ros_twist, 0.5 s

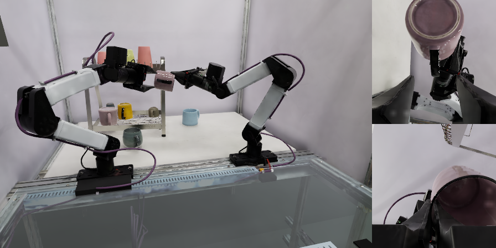R 242 -3 355, 65 70 29, 29 13 -95, 5. L 177 104 338, 77 -61 -18, 5 -23 97, 54. Camera -824 188 469, 92 -22 -31, -23 -97 0

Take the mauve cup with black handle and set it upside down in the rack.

right_twist: {linear: {x: 0.001, y: 0.001, z: -0.001}, angular: {x: 0.00, y: 0.01, z: 0.00}}
right_gripper: {position: 0.000}
left_twist: {linear: {x: 0.001, y: -0.002, z: 0.004}, angular: {x: -0.01, y: -0.02, z: 0.00}}
left_gripper: {position: 0.055}
